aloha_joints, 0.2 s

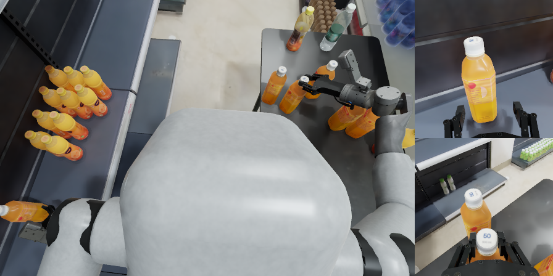R joints 24 43 -13 -69 23 14 60, 556 -275 205, 55 71 -43, 79 -61 0, 31. L joints 71 12 -18 -102 -50 -42 36, -13 608 72, 32 92 -24, 94 -33 0, 71. Camera 17 26 894, 37 4 -93, 11 -99 0
[1.234, 0.208, -0.309, -1.778, -0.868, -0.737, 0.623, 0.99, 0.425, 0.758, -0.235, -1.205, 0.399, 0.247, 1.041, 0.43]

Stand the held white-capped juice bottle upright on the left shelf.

[1.272, 0.225, -0.270, -1.831, -0.798, -0.739, 0.577, 1.00, 0.386, 0.807, -0.188, -1.322, 0.441, 0.323, 1.037, 0.00]
